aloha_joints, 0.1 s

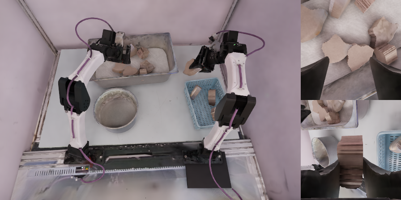R joints -9 105 106 -66 -39 8, 397 -259 252, 43 57 -70, 0 -78 -63, 38. L joints -17 124 115 -40 7 -4, 520 123 165, 59 -32 -75, -31 -94 15, 84. Camera -158 -29 966, 46 -1 -89, -1 -100 1
[-0.295, 2.166, 2.006, -0.705, 0.129, -0.071, 1.00, -0.165, 1.828, 1.845, -1.159, -0.684, 0.143, 0.45]

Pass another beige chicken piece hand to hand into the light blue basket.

[-0.300, 2.252, 2.097, -0.847, -0.053, -0.187, 0.99, -0.223, 1.692, 1.691, -1.178, -0.604, -0.004, 0.33]
